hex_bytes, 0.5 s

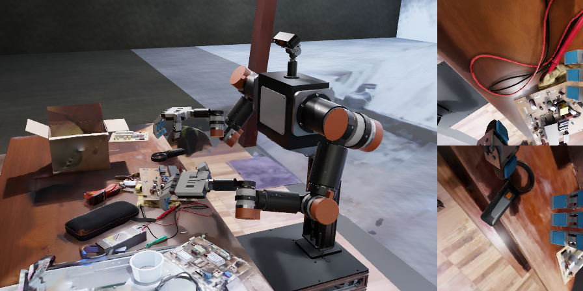R -254 730 2127, 0 100 0, 64 0 -77, 82, tips -101 -51 144, -127 -151 145, -99 -168 142, -70 -181 139. L -94 774 1554, 23 86 45, -93 33 -15, 125, tips -103 41 146, -145 186 137, -117 205 135, -85 217 135. Base. Head 0 40. Camera 838, 0 34 94, 100 0 0

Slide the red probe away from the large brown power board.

80080080080080080068480080080080080080080080080080080080083A7D080B7FE80E8022468008008008008008008087F3805800800800800800800800800
